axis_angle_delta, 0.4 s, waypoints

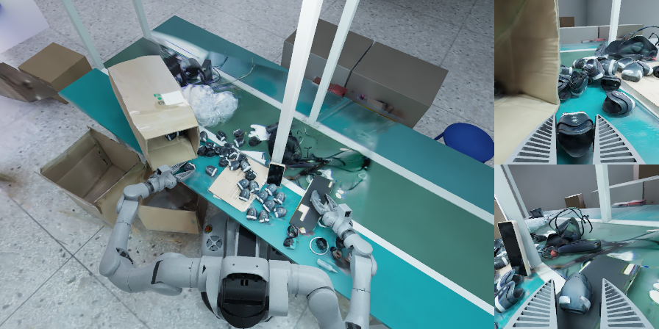R 452 -341 73, 86 34 -37, 27 -93 -23, 67. L 595 331 42, 71 -59 -38, -65 -76 -4, 56. Camera -160 -4 1347, 52 2 -85, 6 -100 2

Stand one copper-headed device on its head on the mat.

right position: -2.0 -3.1 4.7; rotation: 0.77 0.61 0.19 0.7; gripper: 6.9
left position: -0.1 -1.9 3.7; rotation: 0.84 0.11 -0.54 13.3; gripper: 5.2
